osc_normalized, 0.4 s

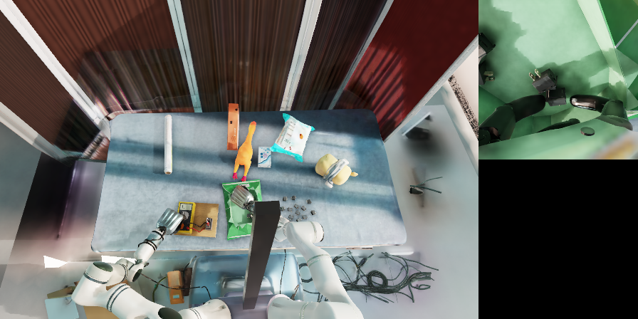R 500 -7 14, 30 -17 -94, 51 86 0, 27, tips 4 96 114, -8 121 142, -16 79 91, -33 80 78, -49 78 65. L 376 281 40, -3 -28 -96, 92 -39 9, 0, tips -14 100 105, 5 105 143, 11 79 90, 26 80 78, 42 87 67. Camera 51 23 1303, 45 -2 -89, -5 -100 -1

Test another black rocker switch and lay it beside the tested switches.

[-0.007, 0.001, 0.000, 0.000, 0.000, 0.000, 1.00, 0.006, 0.012, -0.028, 0.002, -0.029, -0.011, 0.000, 0.000, 0.000, 0.000, 0.000, 0.000, 0.000, 0.000, 0.000, 0.000, 0.000, 0.000, 0.000, 0.000, 0.000, 1.00, 0.000, 0.000, 0.000, 0.000, 0.000, 0.000, 0.000, 0.000, 0.000, 0.000, 0.000, 0.000, 0.000, 0.000, 0.000]
